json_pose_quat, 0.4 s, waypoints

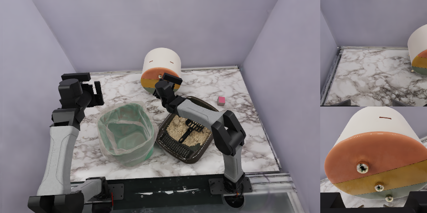R 480 13 155, 92 9 -38, -9 -90 -42, 33. L 352 308 293, 87 1 -49, 1 -100 0, 73. Camera -115 25 925, 54 -1 -84, -5 -100 -1
{"right": {"position": [0.480, 0.013, 0.155], "rotation": [0.157, -0.817, 0.158, -0.532], "gripper": 0.033}, "left": {"position": [0.352, 0.308, 0.293], "rotation": [0.003, -0.862, -0.005, -0.507], "gripper": 0.073}}

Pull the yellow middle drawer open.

{"right": {"position": [0.495, 0.005, 0.146], "rotation": [0.166, -0.798, 0.182, -0.550], "gripper": 0.034}, "left": {"rotation": [0.003, -0.862, -0.005, -0.506]}}
